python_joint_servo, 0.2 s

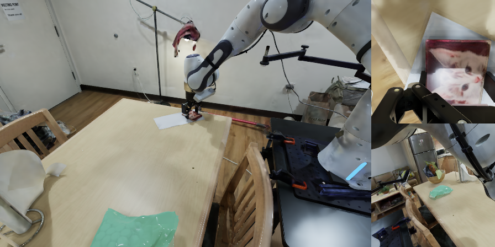R joints -37 62 9 -84 -16 145 8, 601 -337 7, 0 0 -100, 49 87 -1, 75. Camera 384 535 596, 23 -78 -59, -96 -28 0
arm.servo_j([-0.652, 1.085, 0.161, -1.466, -0.279, 2.527, 0.143])
arm.gripper.move(0.075)

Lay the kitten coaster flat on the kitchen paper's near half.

arm.servo_j([-0.660, 1.106, 0.170, -1.424, -0.271, 2.506, 0.127])
arm.gripper.move(0.035)
